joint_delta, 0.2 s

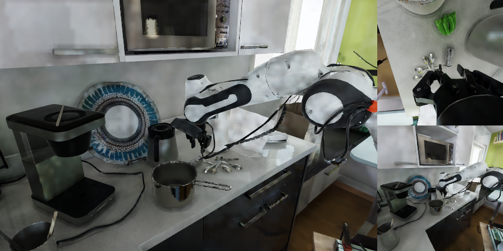R joints -10 30 -13 -86 -3 122 88, 670 -287 99, 4 -20 -98, 95 -30 10, 54. Camera 325 531 558, 40 -84 -36, -90 -43 0

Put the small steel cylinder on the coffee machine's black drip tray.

R498530499548504474512499
